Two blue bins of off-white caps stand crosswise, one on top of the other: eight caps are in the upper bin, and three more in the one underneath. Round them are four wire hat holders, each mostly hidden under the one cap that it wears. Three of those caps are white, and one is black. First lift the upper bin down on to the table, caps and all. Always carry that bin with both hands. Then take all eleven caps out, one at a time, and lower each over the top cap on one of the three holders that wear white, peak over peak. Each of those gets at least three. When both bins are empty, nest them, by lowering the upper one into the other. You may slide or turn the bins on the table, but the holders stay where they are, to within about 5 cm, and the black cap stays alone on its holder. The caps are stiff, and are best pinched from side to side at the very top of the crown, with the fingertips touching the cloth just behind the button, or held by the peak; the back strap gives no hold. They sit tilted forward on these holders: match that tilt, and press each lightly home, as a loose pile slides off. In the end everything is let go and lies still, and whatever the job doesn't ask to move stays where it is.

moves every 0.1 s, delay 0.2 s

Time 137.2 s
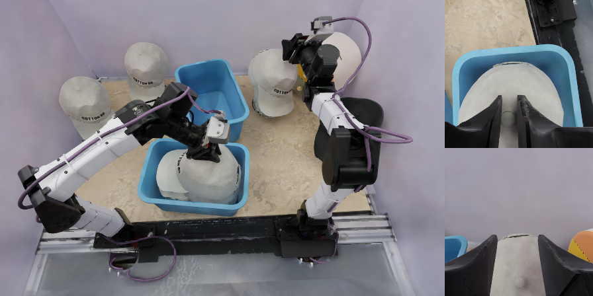C560 R555633432476485596596513526046 L498650330580558486481502402016

L499439500498496501490
L498460498498496502490
L496482495497497503490
L495500494496498504490
L498500497498499502490
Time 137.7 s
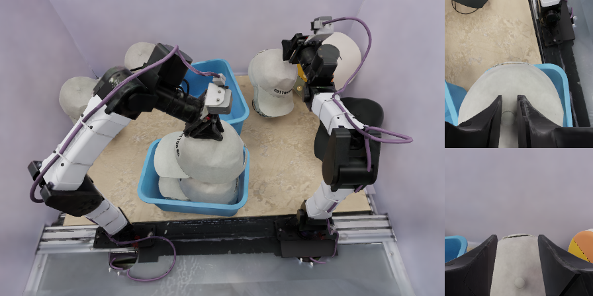C560 R555633432476485596596513526046 L500627332582556490485505401016

L502496500
L503494502
L504493502
L503493501
L503495501
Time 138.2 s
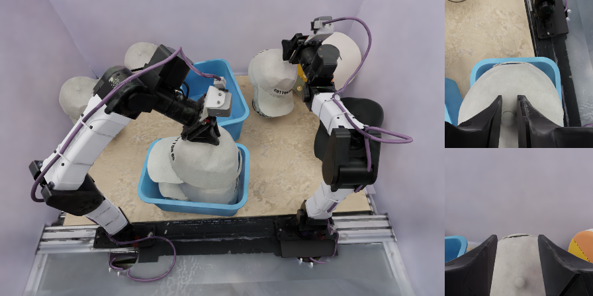C560 R555633432476485596596513526046 L498628330580559489486501401016

L502497501
L502499502
L502499502
L502499502
L501499502
L501498501
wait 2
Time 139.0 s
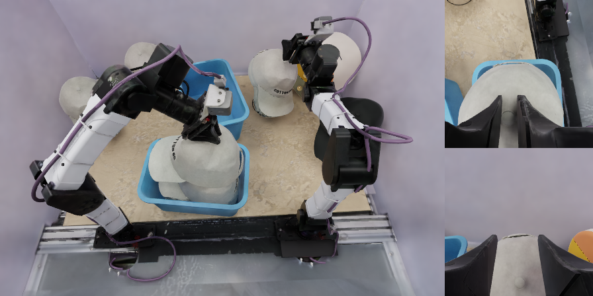C560 R555633432476485596596513526046 L498627330581558489486501401016

hold
hold
L497494504501498499490
L494488507501495499490
L484485518502490498490
L475487525501486498490
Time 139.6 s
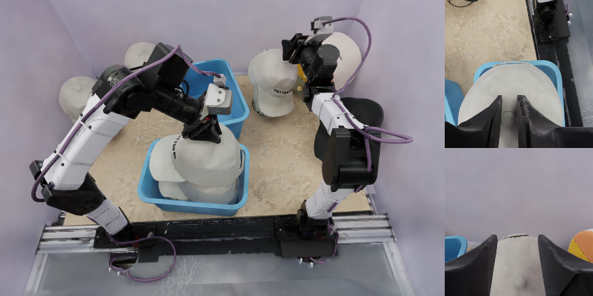C560 R555633432476485596596513526046 L499625331582557490486504401016

L469493530500485499490
L465492530501484498490
L464491527502485497490
L464492528502484496490
L474495520501489497490
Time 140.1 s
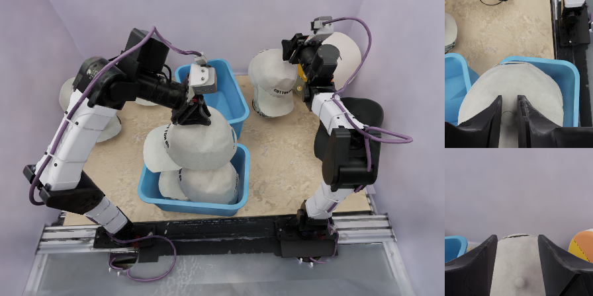C560 R555633432476485596596513526046 L490620342584554507504507400016

L476497522501489497490
L476497524502489496490
L470497531502486495490
L477496521502490496490
L479493520503491495490
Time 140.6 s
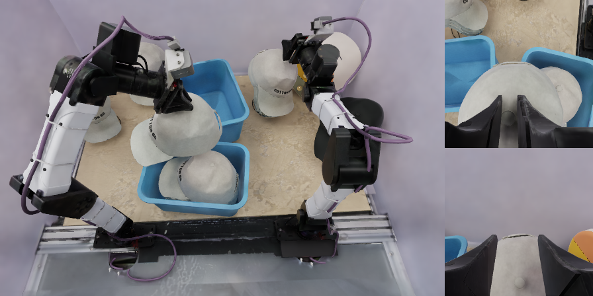C560 R555633432476485596596513526046 L480619352583551523521510403016

L479494521503490494490
L473496528502488494490
L477497522502490495490
L480495522503491495490
L481497524503491494490
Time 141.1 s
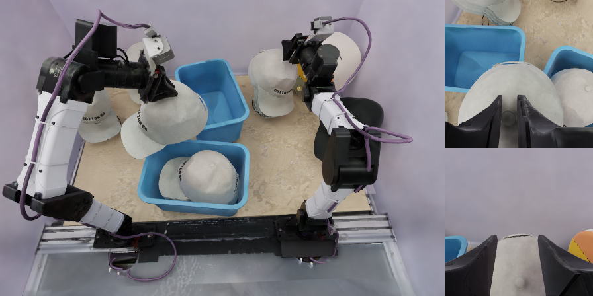C560 R555633432476485596596513526046 L468618365579546541540513409016

L474497530503488494490
L479497524503490495490
L481497524504490495490
L481498527504490494490
L475500534505486494490
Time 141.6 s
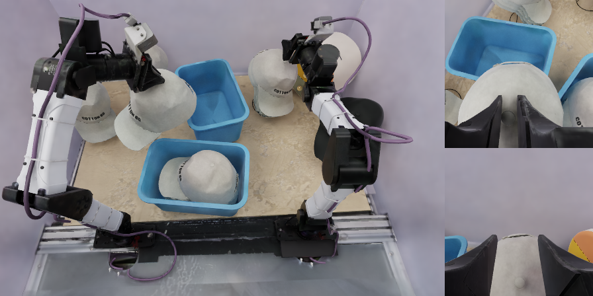C560 R555633432476485596596513526046 L460618374574542552552514416016

L479498527505489495490
L480498529505488496490
L479497531506487496490
L473500539506484496490
L477504533504487497490
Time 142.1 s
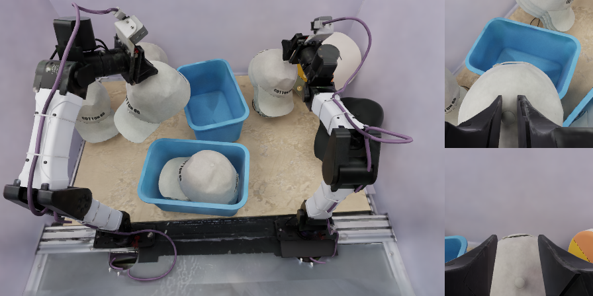C560 R555633432476485596596513526046 L452618385568535565564514425016

L478506536505486497490
L478508540505485496490
L474511546505483496490
L477508538504486497490
L477508539505485497490
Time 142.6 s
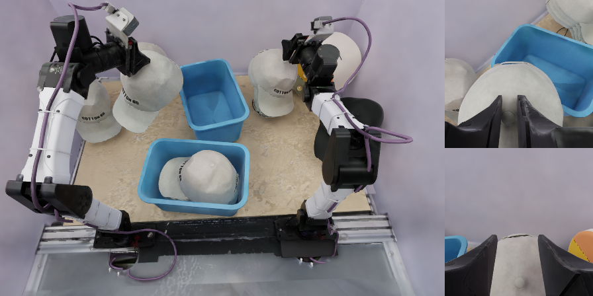C560 R555633432476485596596513526046 L445619397558529576576516437016

L478509540506484497490
L475511545506482496490
L478510537505485497490
L476511539505485497490
L475510539506484497490
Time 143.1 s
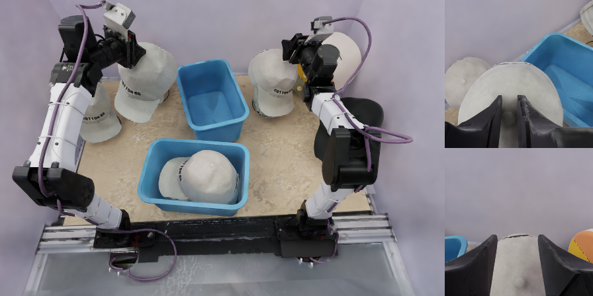C560 R555633432476485596596513526046 L439623411546523586585516450016

L473510544507482496490
L476510535505485497490
L476513535505485497490
L475512536506484497490
L473513541507483497490
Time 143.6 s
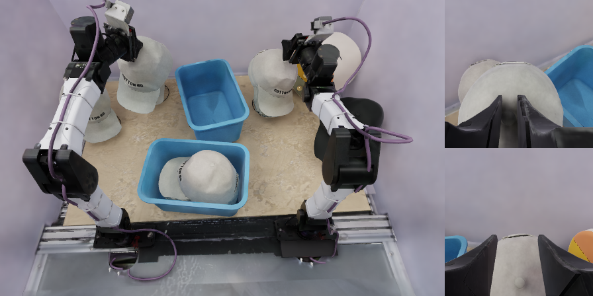C560 R555633432476485596596513526046 L433627423533518593592515464016

L472521543507482496490
L473526542506482496490
L473523538507483496490
L478524534507486497490
L482528531506490497490
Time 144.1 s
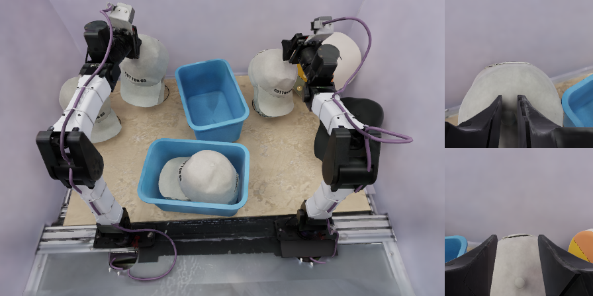C560 R555633432476485596596513526046 L427636438518513598597514480016

L485524524505492498490
L487525522503494498490
L488521519503495498490
L490519517503496498490
L492517515503496498490
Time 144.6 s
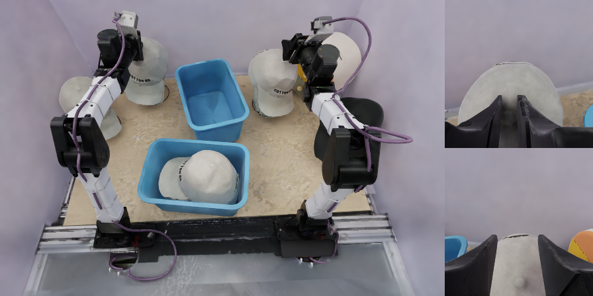C560 R555633432476485596596513526046 L424646447511510599598513488016

L493514512503497499490
L494510510502498499490
L495509508
L496509507
L497508507
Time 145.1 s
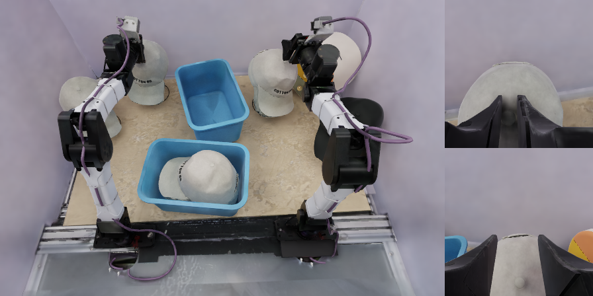C560 R555633432476485596596513526046 L422652452508509599599513491016

L498508507502499499490
L498508507
L498507506
L499504504
L499503502
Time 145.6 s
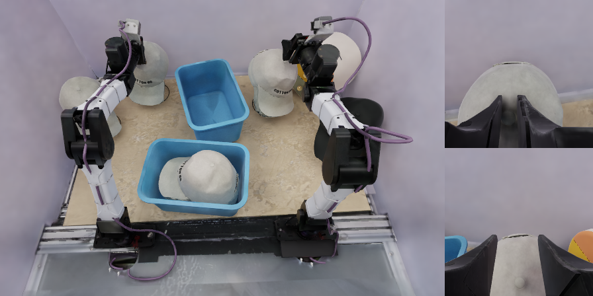C560 R555633432476485596596513526046 L421655454507508599599513492016

L499502502
L499502502
L499502502
L499502502
L499502501
L499502501
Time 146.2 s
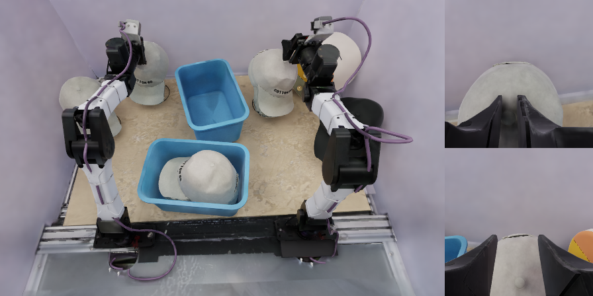C560 R555633432476485596596513526046 L421655454507507599599513492016

hold
hold
L499502500
hold
hold
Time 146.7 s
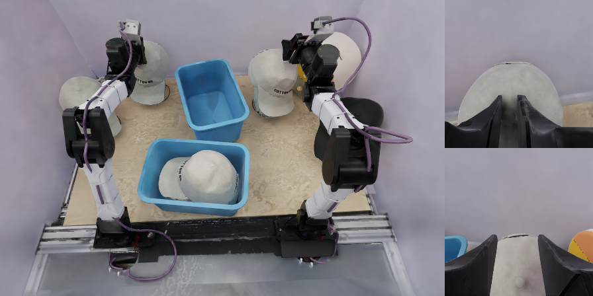C560 R555633432476485596596513526046 L421655454507507600599512492016

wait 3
L500502500499500501531
L500502500499500501531
L500501499499499501528
L499501499
L499501499
hold
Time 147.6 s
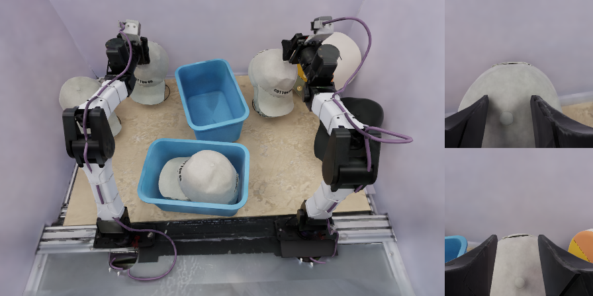C560 R555633432476485596596513526046 L421656455508506599599512491046

L499502499
L499497499
L500493499
L500480499
L501468499
L501454499
L501449497
L501465496
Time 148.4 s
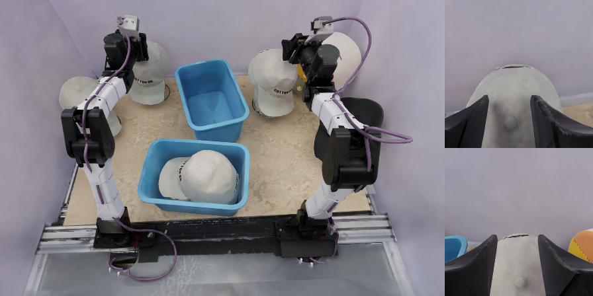C560 R555633432476485596596513526046 L421651455506507600599512493046

L502484496
L502502496497501500500
L502504497497501500500
L501500498
L502499498
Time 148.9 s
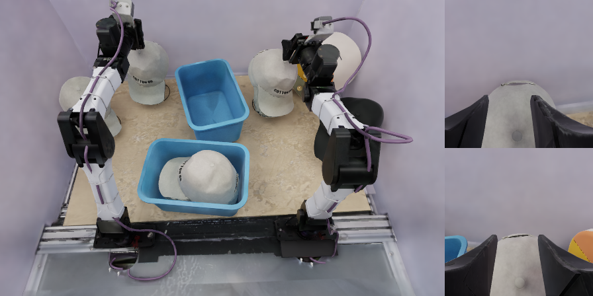C560 R555633432476485596596513526046 L421640455506507600599512493046

L502496498
L502496498
L502495499
L502495499
L501496499
L501496499
L501496499
L504494493500503501500
L506493487500504502500
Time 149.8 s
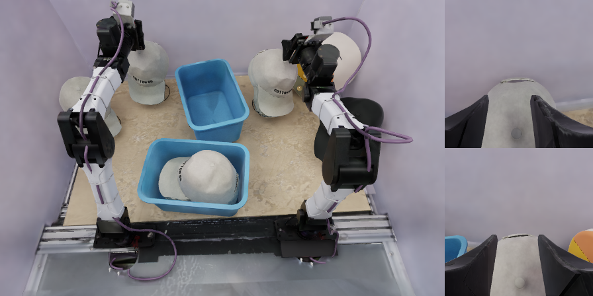C560 R555633432476485596596513526046 L421641455506508599599512493046

L511494473498509503500
L515495461497512505500
L515493458497513505500
L518494457497515506500
L519500457496516506500
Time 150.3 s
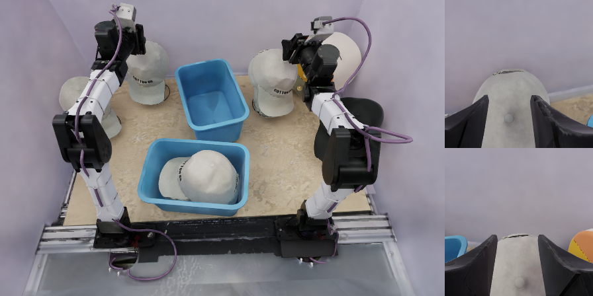C560 R555633432476485596596513526046 L424640446515512598598513483046

L521510455494517506500
L522514454493517507500
L522514453493517507500
L522513452493517507500
L515512465495513505500
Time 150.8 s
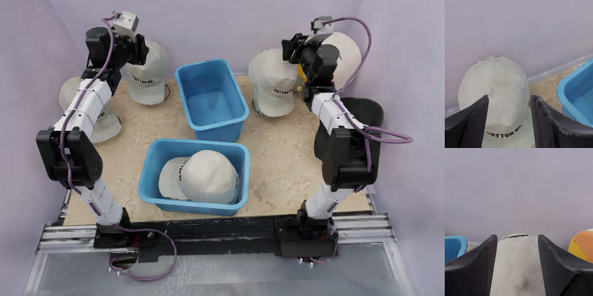C560 R555633432476485596596513526046 L430639432530517594593517467046

L517513465495514505500
L519516463494515505500
L522520456492516506500
L519515465493513505500
L520512463494514505500
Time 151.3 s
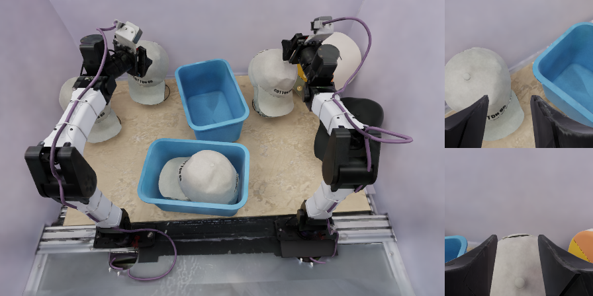C560 R555633432476485596596513526046 L436640419544523587585520452046

L521514461494515505500
L522520454492517506500
L519518463493513505500
L519516463493514505500
L520517461492514505500
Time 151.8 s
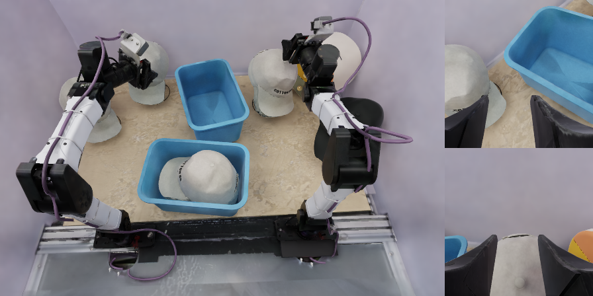C560 R555633432476485596596513526046 L443641405556529578576522438046

L523521455491517506500
L518519463492513504500
L519517462492514504500
L519518460492514504500
L524520454491517505500
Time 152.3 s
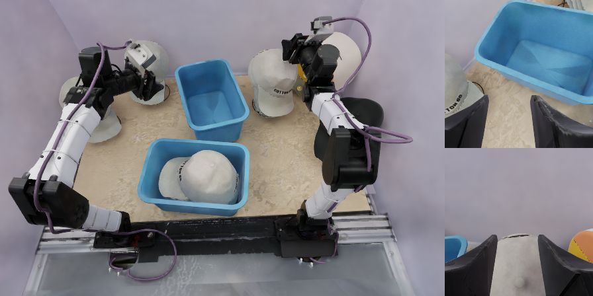C560 R555633432476485596596513526046 L450641392566534567564522426046

L519518462492514504500
L519516462492514504500
L519517461491514505500
L523517454490516505500
L518513463492513504500
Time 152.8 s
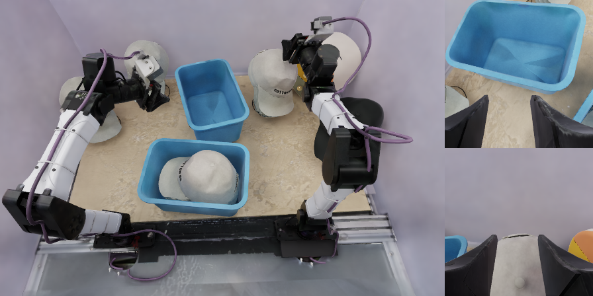C560 R555633432476485596596513526046 L458643379574540554550521416046

L517509462493514503500
L518507461493514503500
L524507455493517504500
L519504464495514503500
L518502464495514502500
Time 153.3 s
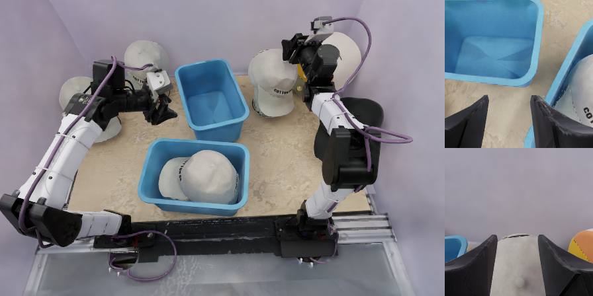C560 R555633432476485596596513526046 L465645367579547540537516408046

L518502463494514503500
L523503456493516503500
L518502464495513502500
L517505465494513503500
L517506465494514503500
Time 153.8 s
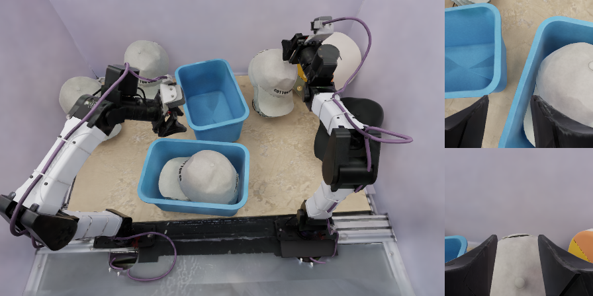C560 R555633432476485596596513526046 L475645353583551522518512402046

L522507460493516504500
L526511457493518504500
L526516458492518504500
L525519462492517505500
L525528468492515505500
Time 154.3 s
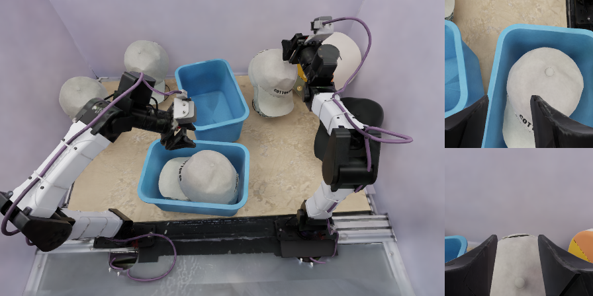C560 R555633432476485596596513526046 L482645341585553507502510400046

L523534475492513506500
L520538480492512505500
L516532488494509504500
L514529493496506502500
L512524495498504500500
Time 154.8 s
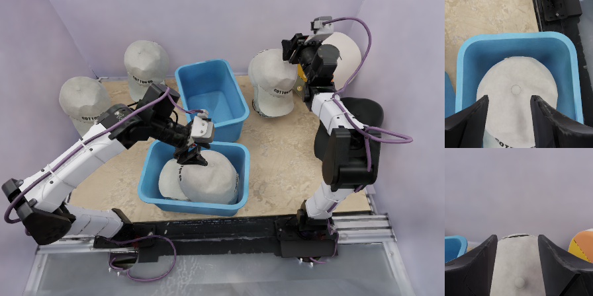C560 R555633432476485596596513526046 L491654330581557488484502401046

L511524495498503500500
L510521496498502500500
L509517497
L508516498
L507517498497500501500
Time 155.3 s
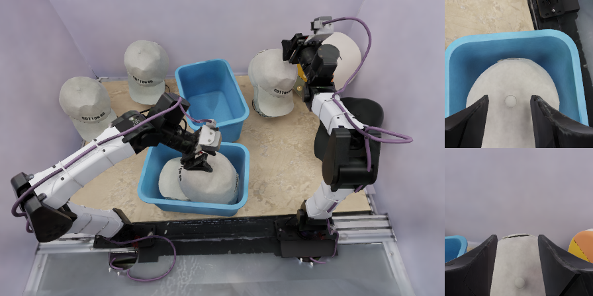C560 R555633432476485596596513526046 L494659329581557486481502402046

L507517497497500502500
L506517497497500502500
L505516498497500502500
L503515499497499503500
L502514500497499503500
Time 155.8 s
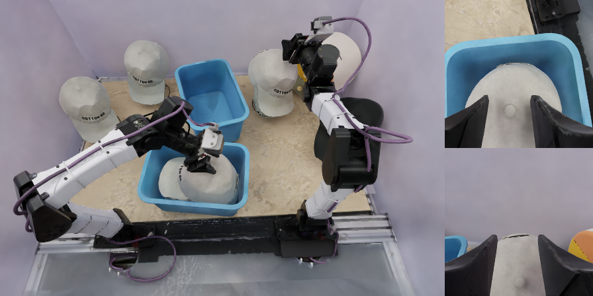C560 R555633432476485596596513526046 L496661329582556485480503402046

L501513499497499503500
L501514499497499503500
L501514499496499503500
L501512499497499503500
L501508500498499502500
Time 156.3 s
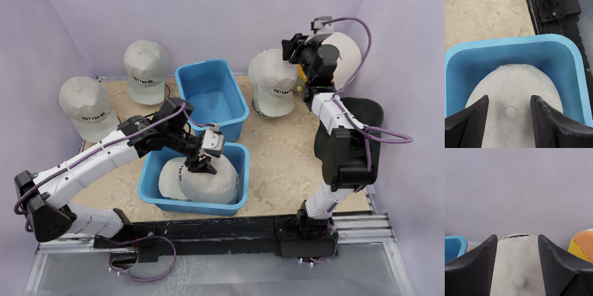C560 R555633432476485596596513526046 L496662329582556485480503402046

L500504500
L499502500
L498502500
L498502500
L498502500
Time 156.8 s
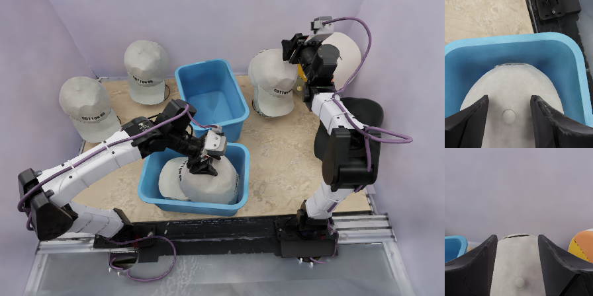C560 R555633432476485596596513526046 L497664329581556485481501402046

L498502500
L498502499
L498502499
L498501499
L498501499
L498501499
L498501499499500501460
L498501499499500501460
L498501499499500501467
L498501499499501501485
L499501499499501501485
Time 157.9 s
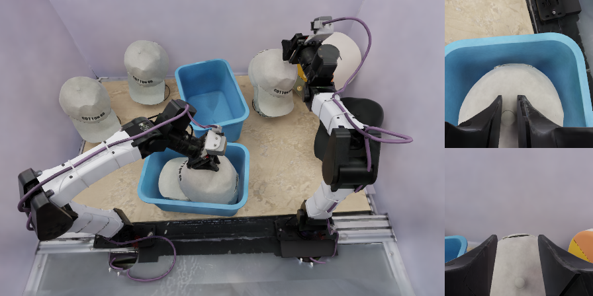C560 R555633432476485596596513526046 L497664329581556485481501402016

L499501498499501501485
L502498499
L504493501
L506482502500500501490
L506472503
L506458503501498499490
L505447502502498497490
L506438502502498496490
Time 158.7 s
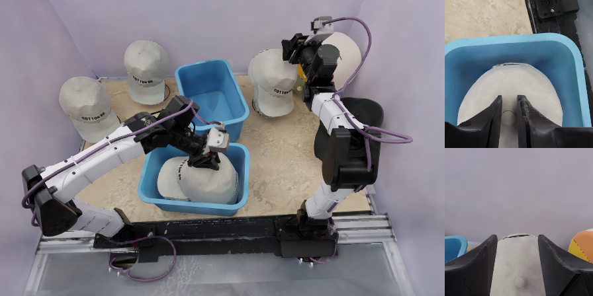C560 R555633432476485596596513526046 L497661329579560483481497402016

L506433502502498496490
L506431501502498496490
L504431499501497497490
L502452498
L501472497
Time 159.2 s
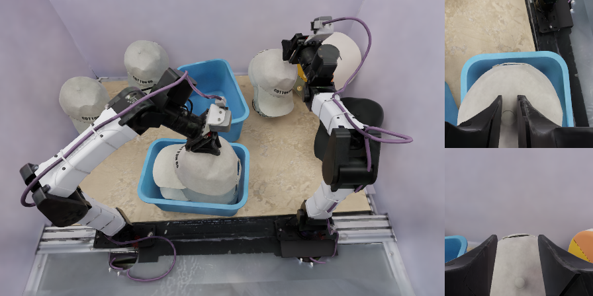C560 R555633432476485596596513526046 L498640331580559487484500401016

L500490497
L503492499
L506488502503500495490
L508486503504501494490
L508486503504501494490
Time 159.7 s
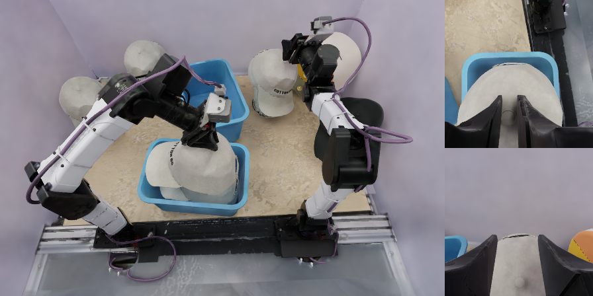C560 R555633432476485596596513526046 L497634329578561486486496401016

L508487503504501494490
L506491503503501495490
L505495502502500497490
L503497501
L501498500
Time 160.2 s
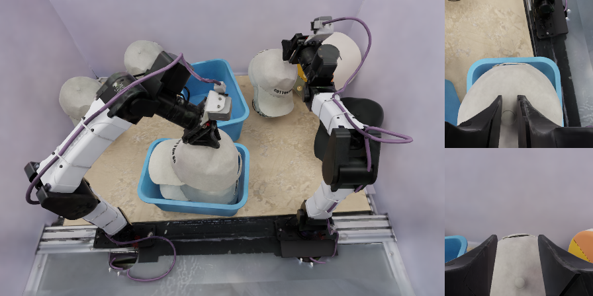C560 R555633432476485596596513526046 L498631330581558488486500401016

hold
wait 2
L497494501500498500490
L494489503501495499490
L483483510503488498490
L471483517504482499490
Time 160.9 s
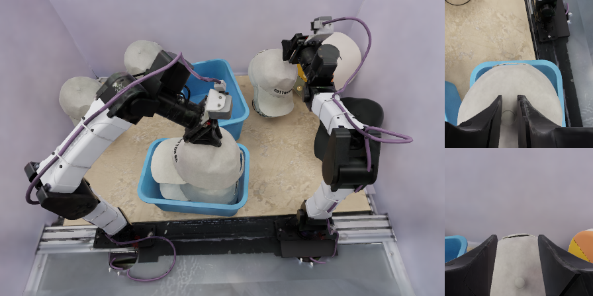C560 R555633432476485596596513526046 L499630330582557489486501401016

L460483522506477498490
L453484526507475497490
L461492522506479498490
L464497525505480499490
L466501528505479500490
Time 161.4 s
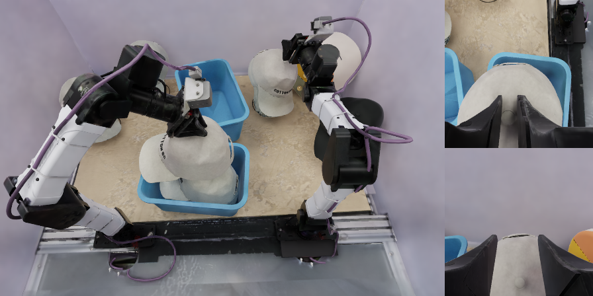C560 R555633432476485596596513526046 L489623334584553508506507400016

L469504528504481500490
L465502528505480499490
L462499527506480498490
L465499525506481498490
L464499526506481498490
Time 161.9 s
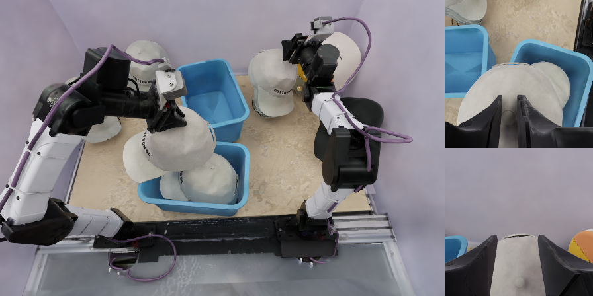C560 R555633432476485596596513526046 L476622341581550530528512405016

L463500527506480498490
L466502527505481499490
L464502528505481499490
L463501528506481498490
L464502527506482498490
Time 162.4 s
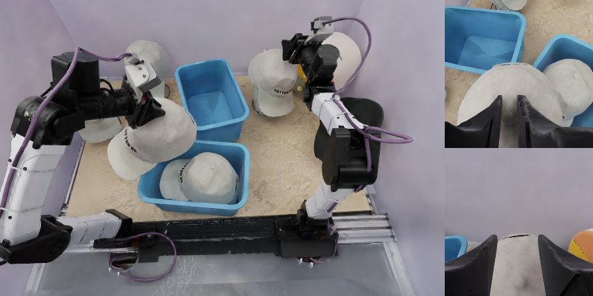C560 R555633432476485596596513526046 L462620349573545551549517415016

L463501527506481498490
L463499527507481498490
L465500526506482498490
L462501527506481498490
L460501528507481498490
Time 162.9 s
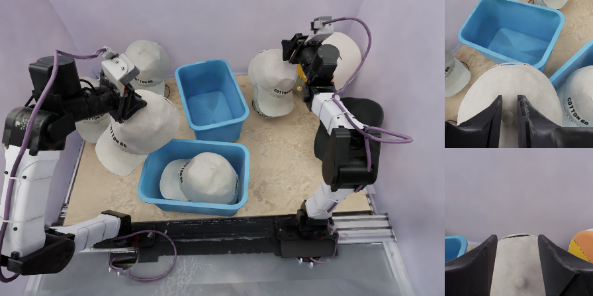C560 R555633432476485596596513526046 L448620357561540569568520429016

L463501526507482498490
L461501527507481499490
L460500528507480499490
L462500526507481499490
L459501527507480499490
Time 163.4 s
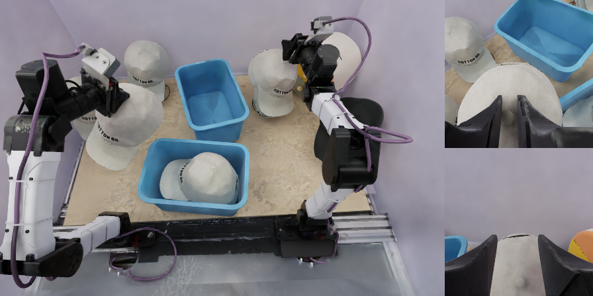C560 R555633432476485596596513526046 L435621365546534582581522446016

L457501528508479498490
L459500525508480499490
L457500526508479499490
L456499527509478499490
L459500525508480499490
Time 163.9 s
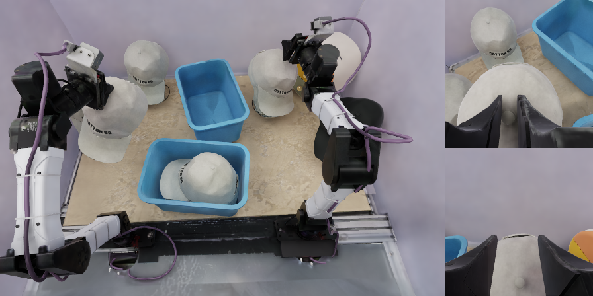C560 R555633432476485596596513526046 L422623373527528592592522466016

L456503527507478499490
L454505528507477499490
L458505525507479499490
L455507526507477499490
L453507526508476499490
